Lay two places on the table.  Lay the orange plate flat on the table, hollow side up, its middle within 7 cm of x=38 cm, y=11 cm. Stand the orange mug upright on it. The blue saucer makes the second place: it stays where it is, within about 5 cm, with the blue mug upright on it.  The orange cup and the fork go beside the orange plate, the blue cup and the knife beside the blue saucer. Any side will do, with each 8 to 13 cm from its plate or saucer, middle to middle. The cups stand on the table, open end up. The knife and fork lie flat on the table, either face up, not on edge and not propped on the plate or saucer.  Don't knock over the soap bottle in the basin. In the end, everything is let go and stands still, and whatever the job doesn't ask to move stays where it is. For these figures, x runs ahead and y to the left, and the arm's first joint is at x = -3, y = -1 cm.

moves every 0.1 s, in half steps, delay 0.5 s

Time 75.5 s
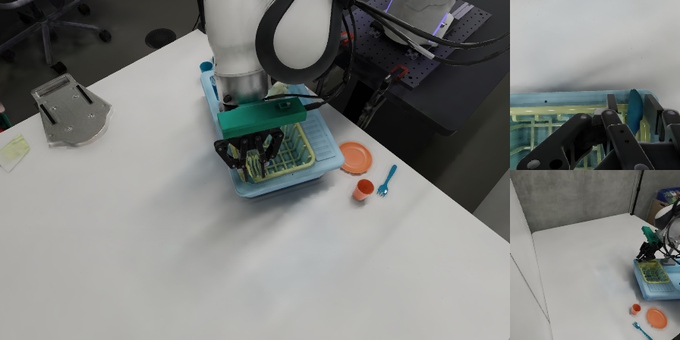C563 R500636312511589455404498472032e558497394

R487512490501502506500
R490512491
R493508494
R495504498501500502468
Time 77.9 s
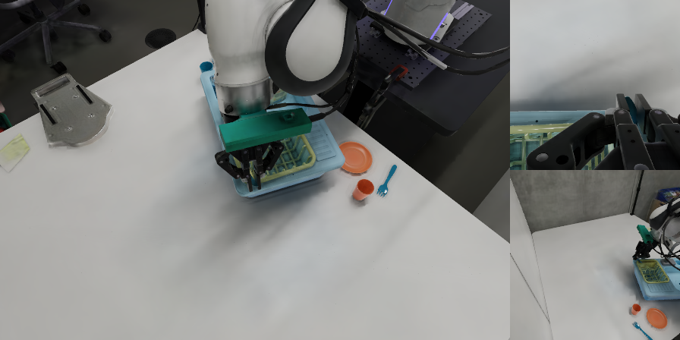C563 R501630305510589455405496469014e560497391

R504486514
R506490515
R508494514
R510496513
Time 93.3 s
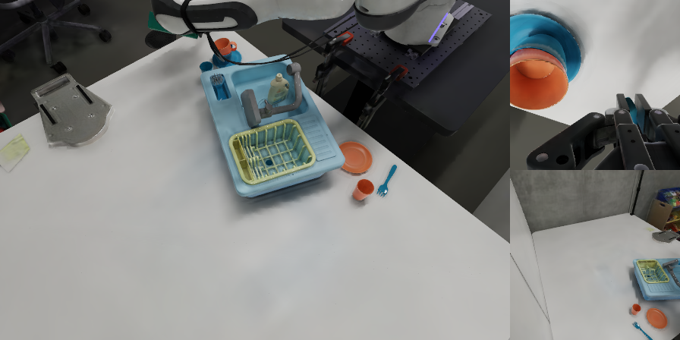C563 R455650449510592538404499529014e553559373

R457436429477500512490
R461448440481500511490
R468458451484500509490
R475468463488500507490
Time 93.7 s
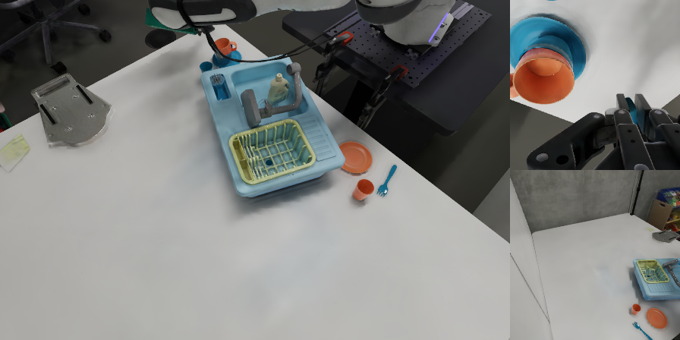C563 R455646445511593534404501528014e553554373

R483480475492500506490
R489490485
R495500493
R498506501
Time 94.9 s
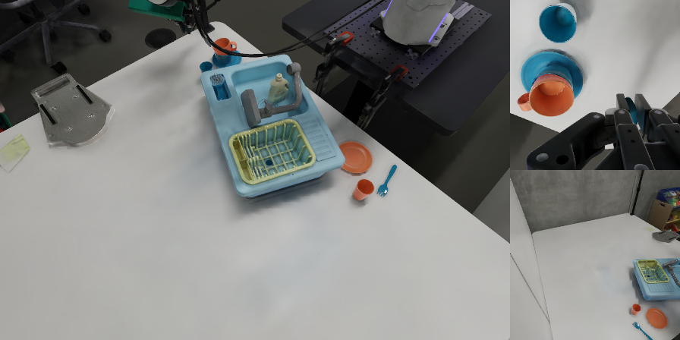C563 R450638436506597523404499528014e553544373

R493490499e503500497
R486460482504498505490e512484488
R479412457508498509490e529458477
R476352428509498516490e551426463
R483296394509500522490e576388454
R498252374505502526490e602352454
R515314404498504520490e584376466
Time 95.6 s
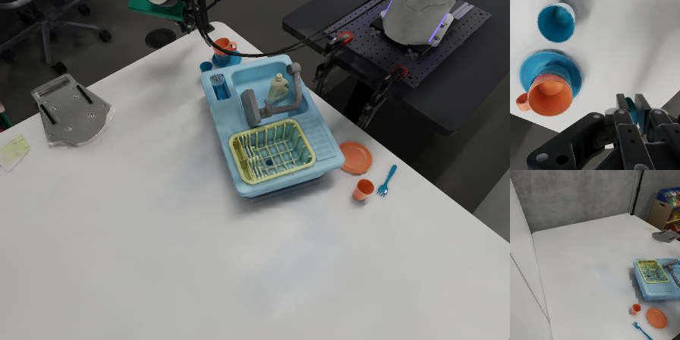C563 R448636435505597525404498527014e554543371

R538304410493506520490e598360480
R556294424492510521490e613346495
R577266430492512523490e637324515
R600262433484514524490e657304541
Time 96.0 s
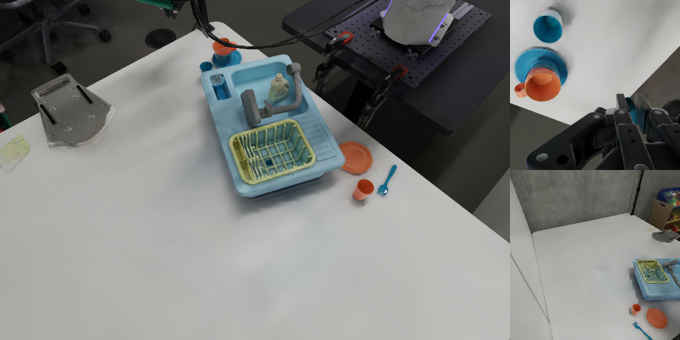C563 R442612425494594533403486522014e560535368

R620290451477514518490e662294578
R630344479469514509490e652296616
R629410506465514500490e628308652
R619478523465512489490e597328680
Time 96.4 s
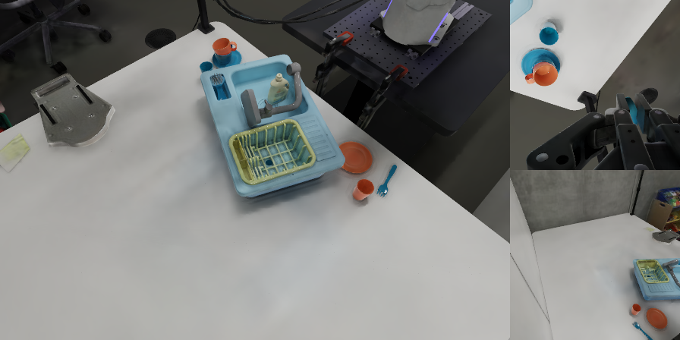C563 R444578412482591537406473522014e575516365

R607542526466508482490e564352701
R594596521469504474490e529376710
R586642507473500468490e494404709
R577674493478498464490e461430699
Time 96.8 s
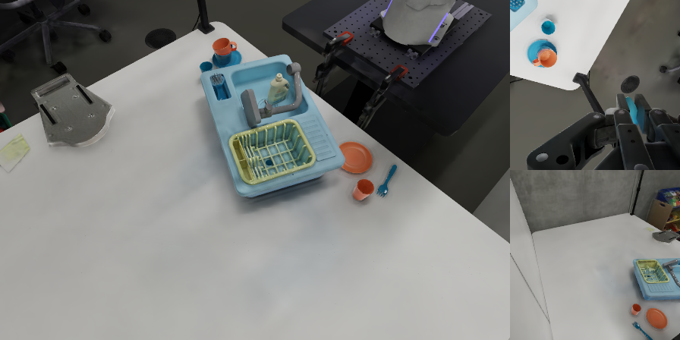C563 R459543409474590535412463528014e595493374

R574692479482494462490e436454680
R571696472488492462490e421476656
R568686466491490465490e413492627
R563664464496492469490e417502596
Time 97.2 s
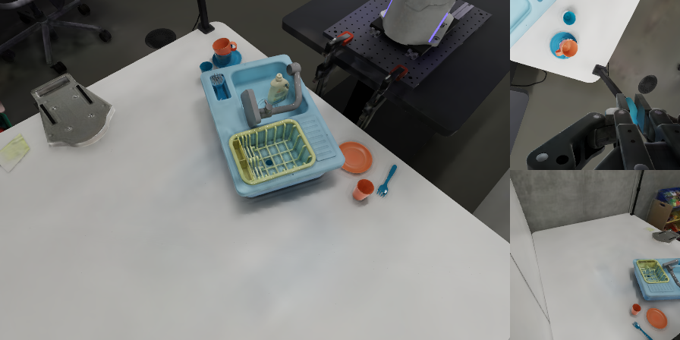C563 R474547417483595528410474535014e603474399

R554632468498494475490e430508569
R542596476498496481490e447510544
R530560483500498489490e469506524
R521534489499500494490
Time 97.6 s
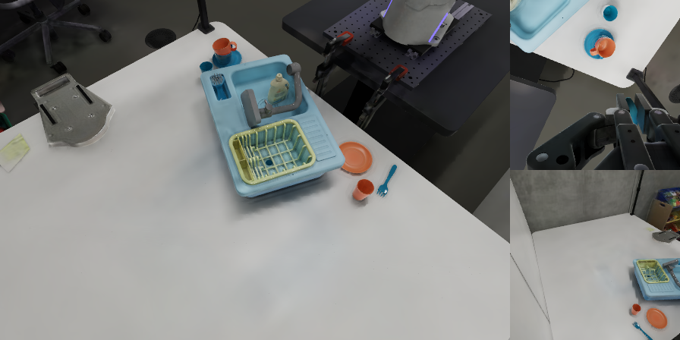C563 R482569416496597524406489532014e598468417

R518520492
R518516492
R517516493
R517516495
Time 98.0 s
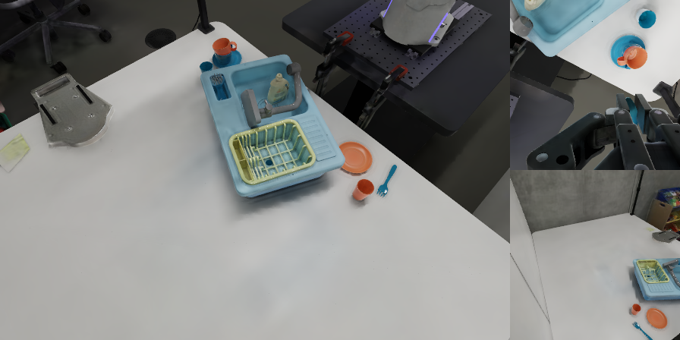C563 R487584413505597523404499528014e590469427

R515514496
R513512499
R506508499
R503504501
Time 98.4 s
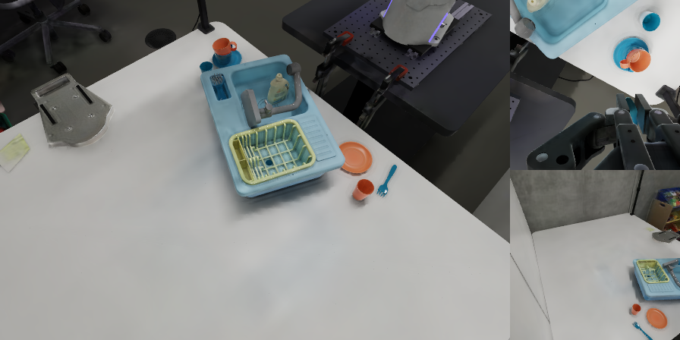C563 R487584413505597522404499528014e589469428

hold
hold
hold
R497500497e496500502
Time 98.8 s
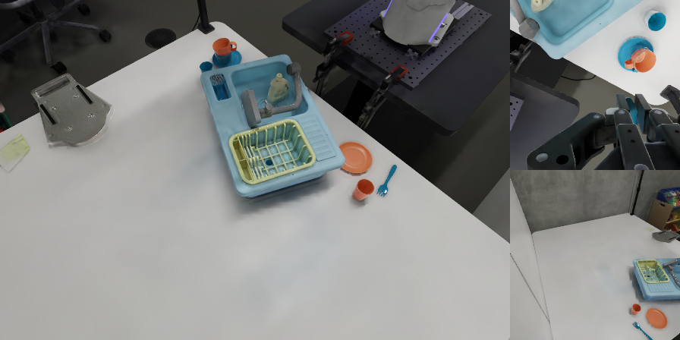C563 R490586412507597523404500529014e589469427

R494502496497500499490e492502506
R490508491492502497490e483504512
R486514487485502496490e473508518
R480522483479502492490e463512525
R475530476474504490490e449516528
R471540473468504486490e438522527
R468552472467504484490e428528524
R466566476467502484490e418536518
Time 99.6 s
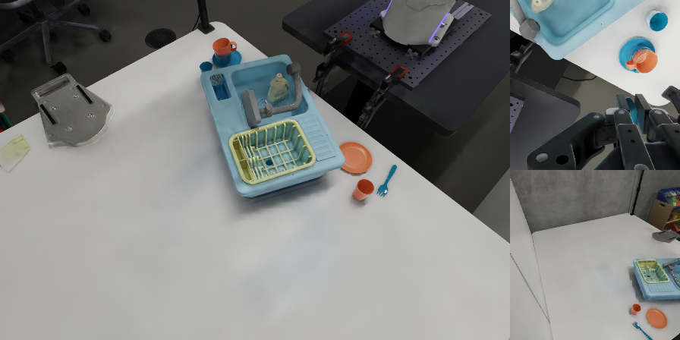C563 R489588412507598521404501529014e587470429

R463580481469502483490e410542508
R462592488472504481490e404550495
R460600498478504483490e403556481
R458606509485504485490e403560467
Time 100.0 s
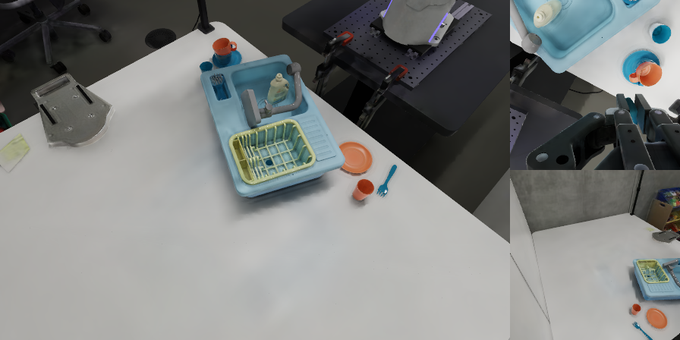C563 R486594411513599509406509532014e580472432

R457606521490502487490e408564452
R453602533496502491490e415568439
R447594544503500497490e425568426
R440580552509498501490e436568417
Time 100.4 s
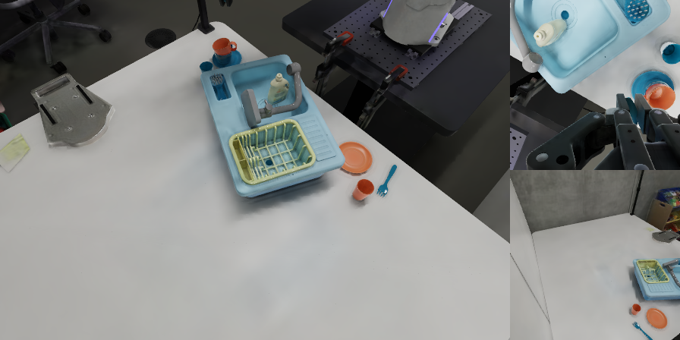C563 R483606411520598498408520534014e570477432

R431560558515494504490e447566407
R424538561519492509490e458564403
R417518560521488513490e471560402
R412496553522486515490e482556403
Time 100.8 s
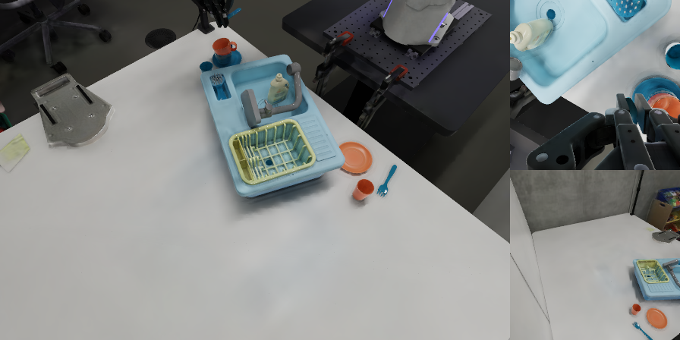C563 R479623417526597495411526537014e558486426

R409480546520484517490e490552406
R409466537520484517490e498548414
R415458525519484518490e502542423
R424456515516484517490e504536433
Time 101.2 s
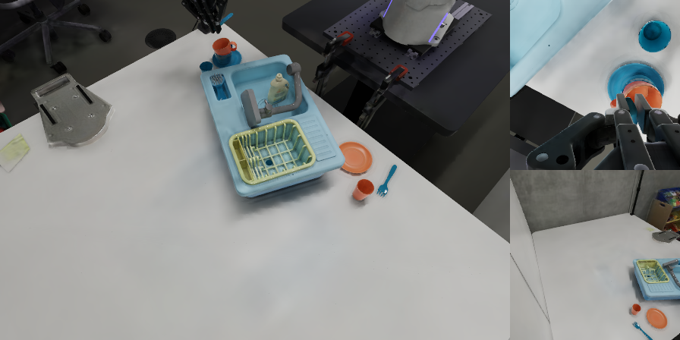C563 R470631429522597507409518538014e551494413

R436460508513486514490e505528446
R453468503508488509490e505522461
R470478500502492506490e502516475
R480486498499494503490
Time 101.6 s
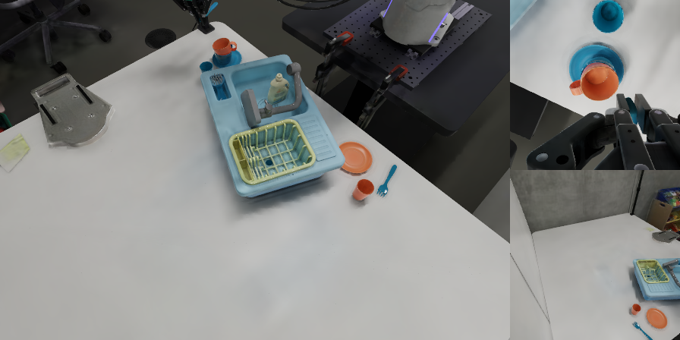C563 R460628435514597517406508535014e550500403

R485490496498494501490
R487490495
R488488492
R490488491
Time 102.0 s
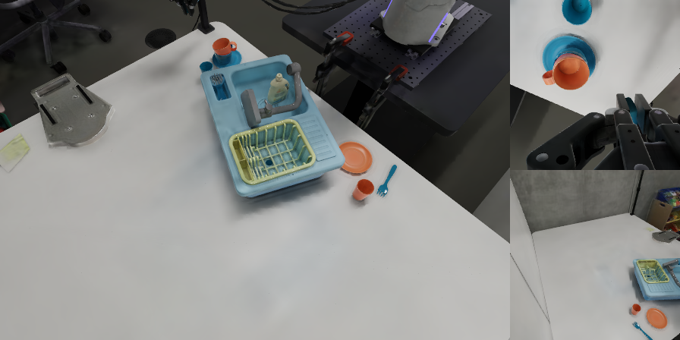C563 R454624436508597524405500531014e551503397

R492490492
R498494494
R503498497
R506500498
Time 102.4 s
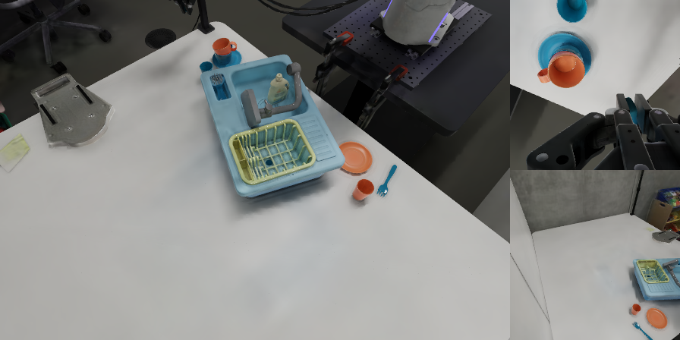C563 R453624437508597525405500530014e551503396

R504500500
hold
hold
hold
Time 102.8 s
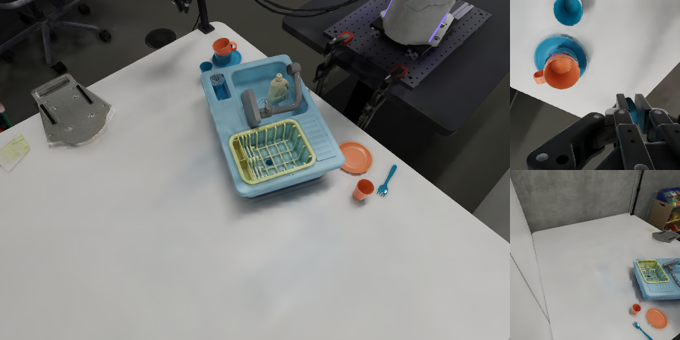C563 R451623436506597524404499528014e551504396

hold
R498520501
R496540502
R492584501
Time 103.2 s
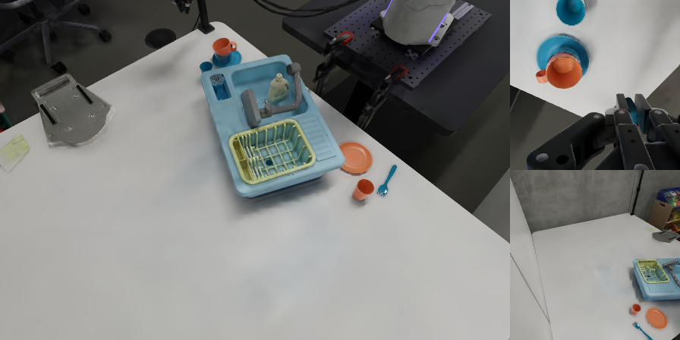C563 R452623436507597524404500528014e551504395

R486620502
R477650503
R473664507
R471650508501498506490
R472630506501498506490
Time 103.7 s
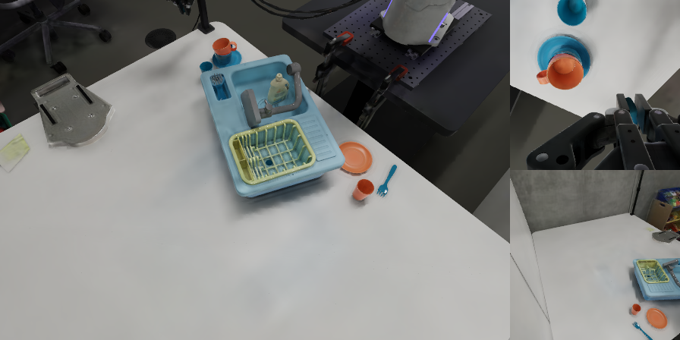C563 R453626436509597523404502529014e549507395

R472598501499498507490
R473572498499500507490
R476552495497500508490
R478540494497500508490
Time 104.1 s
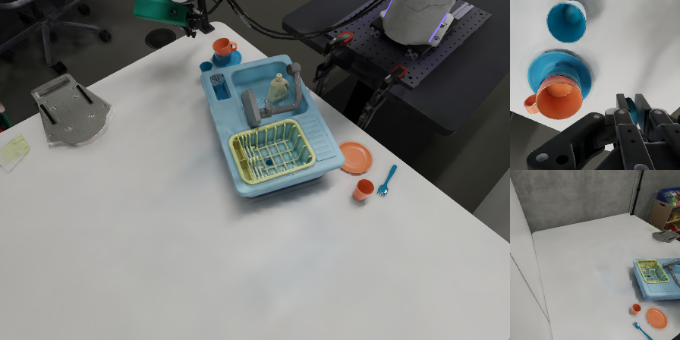C563 R453647436510597524404503529014e543518395

R481530495497500508490
R482526494497500508490
R483522496497502508490
R485518496497502508490
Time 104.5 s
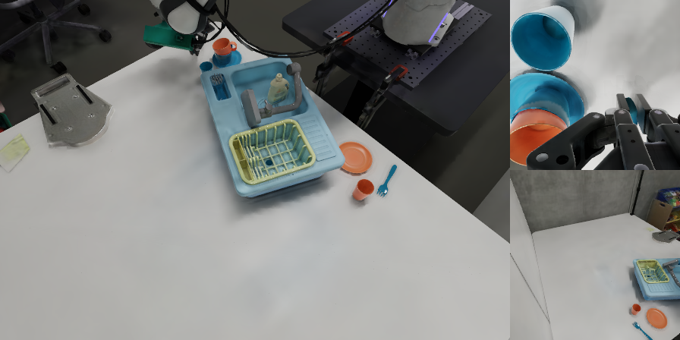C563 R452661437510596525404503528014e539529395

R485514496499502507490
R485512496499502507490
R487510495499502507490
R488508497499502507490
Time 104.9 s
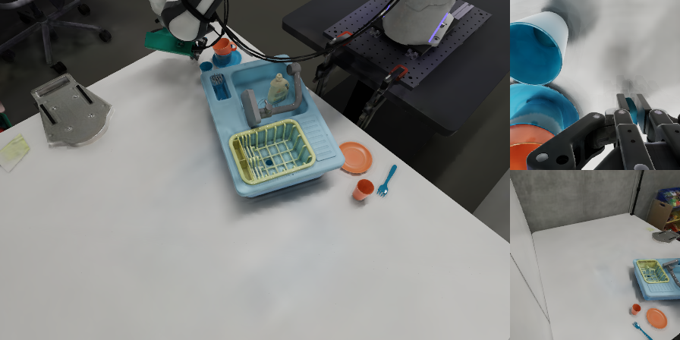C563 R451664437510596525404503528014e538531396

R488506497499502507490
R488506497497502508490
R492506497498502505516
R496504500498502505516
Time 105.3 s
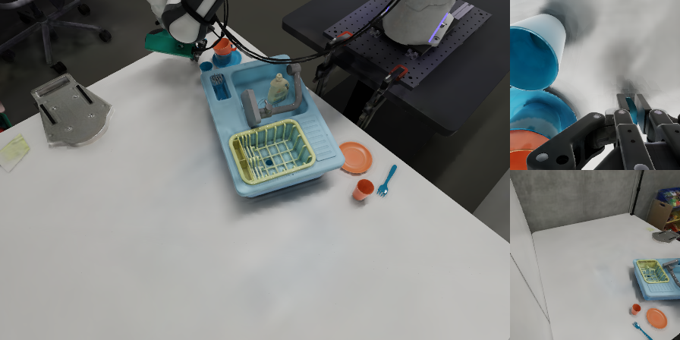C563 R451665437510596525404503528014e538532396

R497500499499502503516
R501498497500502500508
R504498498
R504496498
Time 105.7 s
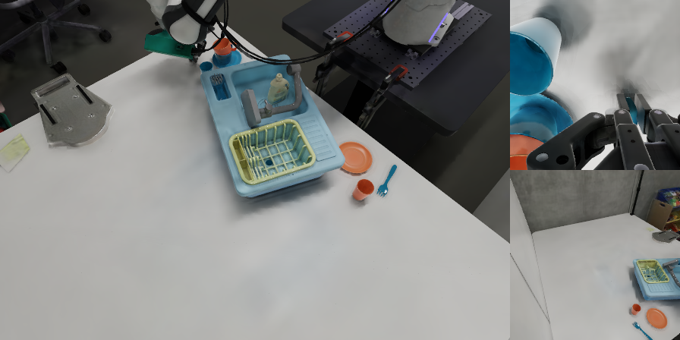C563 R449666437508597524404501528018e538533396

R504496498
R504496498
R504496498
R504496498
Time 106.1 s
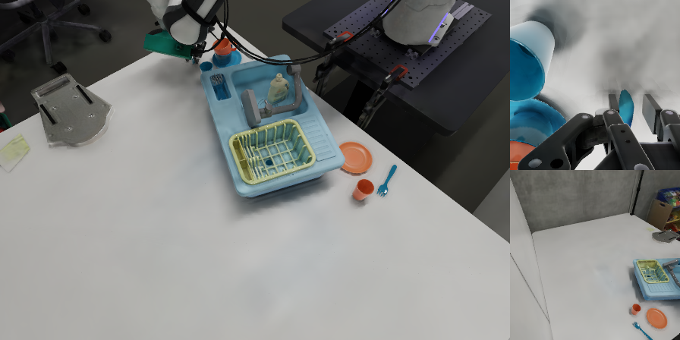C563 R449666437507597524404500529030e537533397

R504496500
R504496500
R503496503
R503498503
R505498502
R505498502
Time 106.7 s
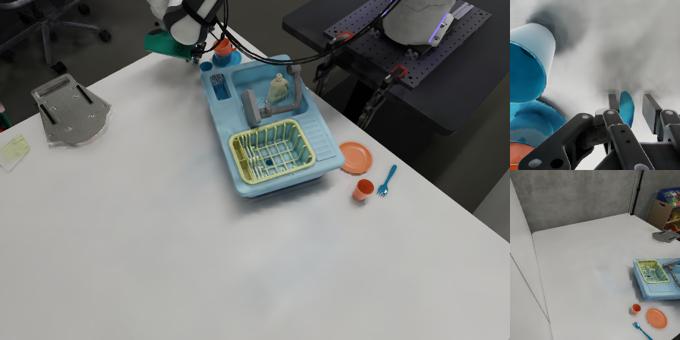C563 R449666436507597524404500529030e537532397

R504498500
R504498500
hold
hold
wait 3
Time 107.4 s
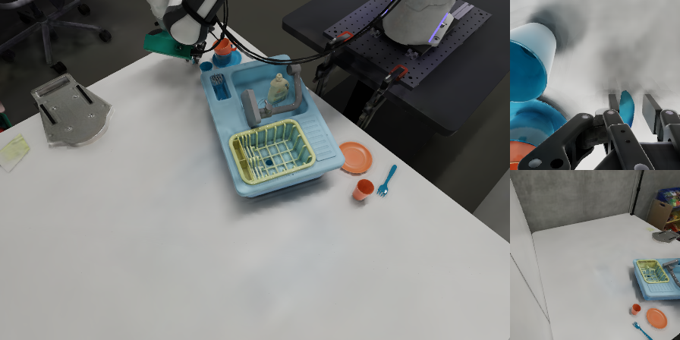C563 R449666436507597524404500529030e537532397

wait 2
R500478500
R500456500
R503430501497486497500
R507410501494472496500
R517408499487450490500
R525412498482434488500
R533428497478424485540
R537442495475418482540
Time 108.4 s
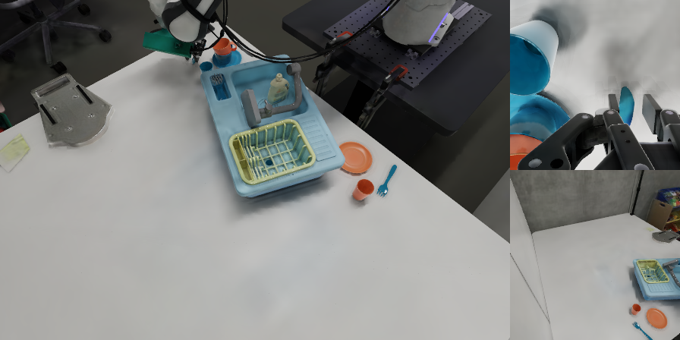C563 R448661437507597523404501526030e539527398

R541456493473414483540
R541464495473412483537
R543472494473412483528
R543476494473412483520
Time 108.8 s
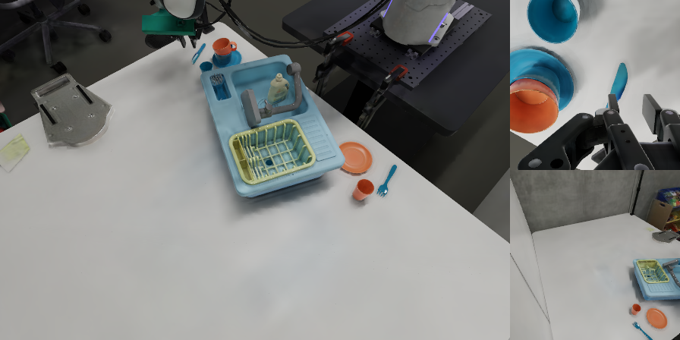C563 R451648437506598519400507496037e541516401

R543480494474412485511
R544484496474412485500
R545488498474414485500
R545492498474416485500
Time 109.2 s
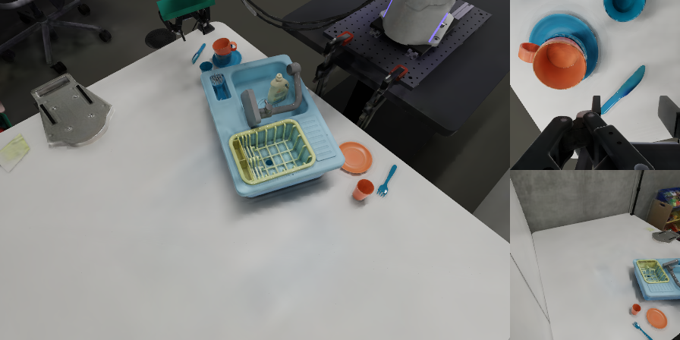C563 R456643437509599511410513458067e543508408

R541498500477426488500
R537502499480434489500
R529506501483448492500
R523508499487458495500
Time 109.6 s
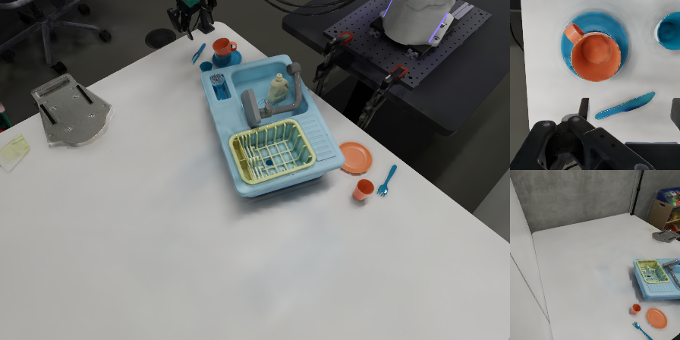C563 R463640437516599504442512419079e545502415

R515508500489468496500
R513508501492476497500
R509506501495482498500
R505506502496484500500
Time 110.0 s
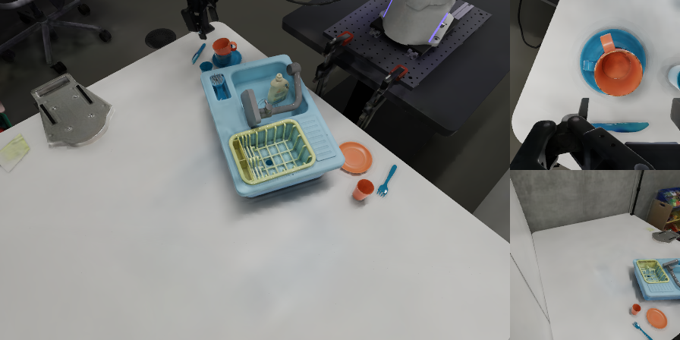C563 R469640437521598500469507405079e545499419

R503504501496488500500
R501504502496490500500
R499504503496494500500
R499504503
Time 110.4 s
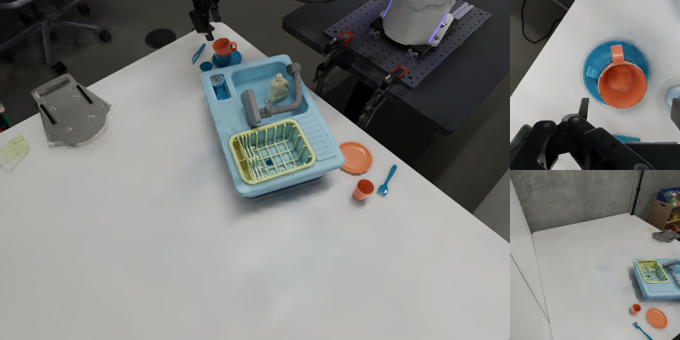C563 R472641437523597500481504402079e546499421

R497504503
R496504502
R496502502
R496502500
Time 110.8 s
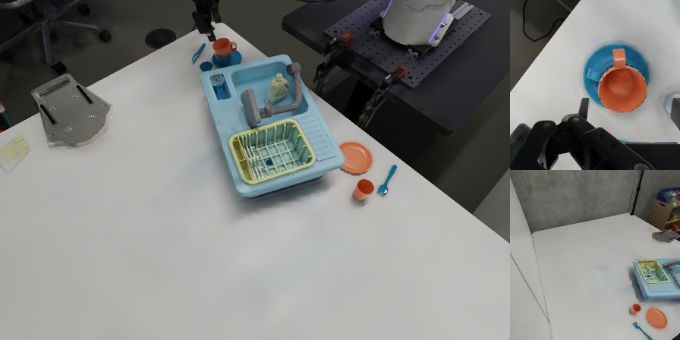C563 R472641437524597500485503401079e546499421

R496502500
R495502498
R495502498
R495502498
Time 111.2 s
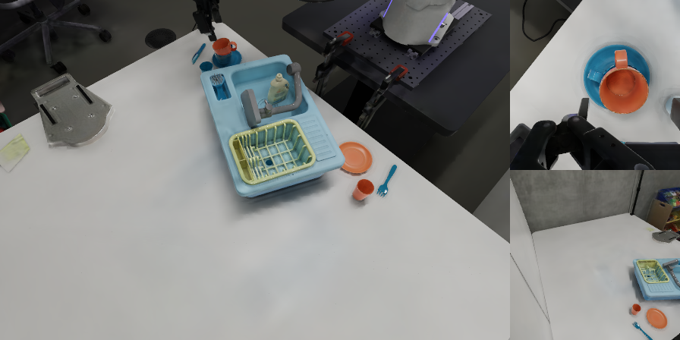C563 R473641437524597499487503401079e546499421

R496502500
R496502500
R496502500
R501522497
R507542497499500503500
R510558498
R512568502
R512564503
R510556502
R505544502
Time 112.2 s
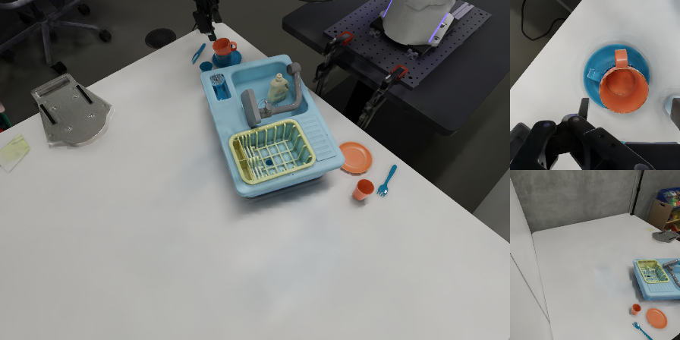C563 R473642436524597498487502401079e545500422

R503534503
R502526504
R500522504
R499518503
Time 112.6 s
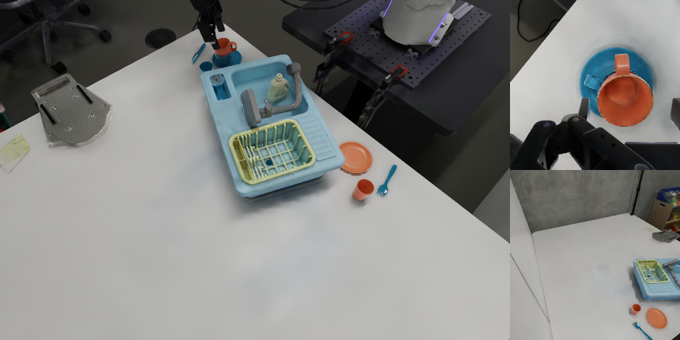C563 R475650436525597498487501401079e543503422

R499516503
R499514503
R499514503
R501512502
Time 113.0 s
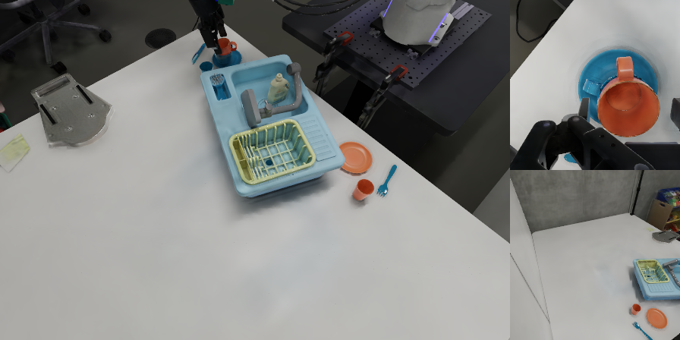C563 R475653436525597498487501401079e542504421

R503508501
R503504501501500502460
R500500500500500500460
R500498500500500500463
